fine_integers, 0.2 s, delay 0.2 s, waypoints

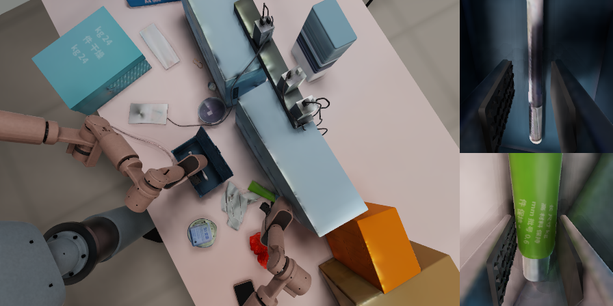R 656 -209 22, 34 23 -91, 76 50 41, 27. L 450 57 33, 21 1 -98, -98 -7 -21, 24. Camera 554 -28 911, 4 8 -100, 88 -48 -1
65641,-20904,2197,13646,25488,5547,2667,44983,5733,3275,-21863,20269,-2153,2366

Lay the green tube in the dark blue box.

65635,-20905,2131,13623,25481,5616,1317,44280,5617,6526,-21865,20370,-2310,2213
